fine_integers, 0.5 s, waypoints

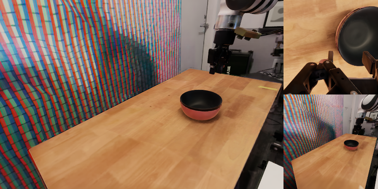R 484 25 178, 2 19 -98, 10 98 19, 50. Camera 193 687 408, 70 -57 -43, -66 -75 -7
48353,2463,17831,1635,31136,2965,5020

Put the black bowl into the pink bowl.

done
